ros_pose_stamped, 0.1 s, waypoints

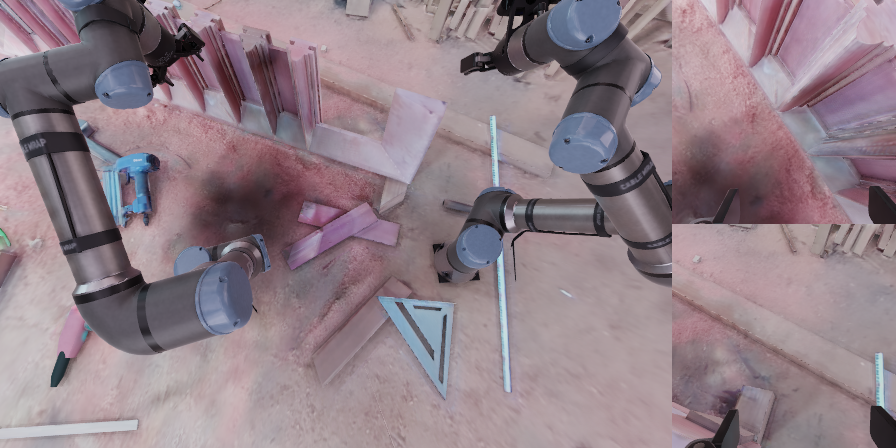R 342 -368 522, 54 -2 -84, -1 -100 1, 88. L 391 323 526, 40 -5 -92, 48 -84 25, 88. Camera -217 13 1112, 33 -2 -94, -7 -100 -1
right_pose: {position: {x: 0.3419, y: -0.3677, z: 0.5224}, orientation: {x: 0.959, y: -0.005, z: 0.282, w: 0.007}}
right_gripper: {position: 0.0876}
left_pose: {position: {x: 0.3911, y: 0.3226, z: 0.5261}, orientation: {x: 0.940, y: 0.272, z: 0.189, w: 0.079}}
left_gripper: {position: 0.0876}

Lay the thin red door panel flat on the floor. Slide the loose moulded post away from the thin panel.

right_pose: {position: {x: 0.3288, y: -0.3234, z: 0.5681}, orientation: {x: 0.957, y: -0.008, z: 0.288, w: 0.008}}
left_pose: {position: {x: 0.3976, y: 0.2514, z: 0.5720}, orientation: {x: 0.910, y: 0.367, z: 0.161, w: 0.108}}
